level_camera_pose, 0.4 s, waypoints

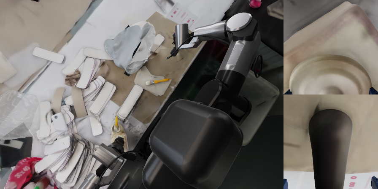R 284 911 529, 28 86 42, -84 0 55, 76. L -144 907 -166, 0 100 0, -36 0 -93, 66. Camera 1037, 0 99 16, 100 0 0
R571728382528586542416500555076 L464727208500600500464500407066

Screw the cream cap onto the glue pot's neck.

L464727209500600500413500451048
